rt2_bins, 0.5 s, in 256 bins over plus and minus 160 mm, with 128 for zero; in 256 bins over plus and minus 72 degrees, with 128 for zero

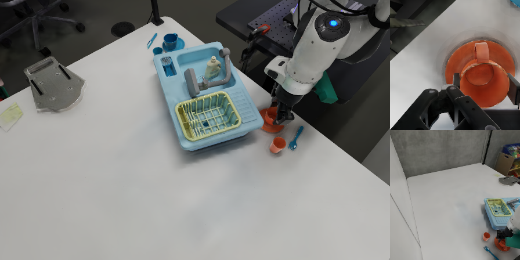R 358 141 41, -1 0 -100, 65 76 -1, 58. Camera 818 228 657, -32 -33 -89, -73 68 1

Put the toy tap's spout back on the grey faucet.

0 129 128 126 128 128 128 28
